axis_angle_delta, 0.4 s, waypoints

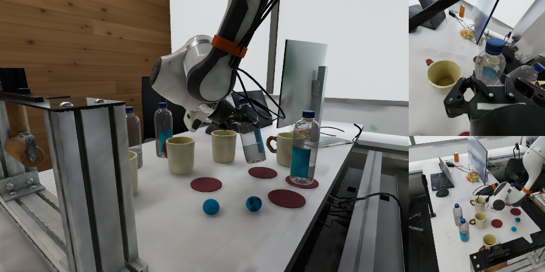R 501 -248 143, -31 -82 -48, -92 13 36, 66. Camera 169 416 303, 59 -77 -25, -79 -61 0

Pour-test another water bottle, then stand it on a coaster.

position: -5.7 -0.3 0.8; rotation: -0.35 -0.93 -0.11 21.5; gripper: 4.5
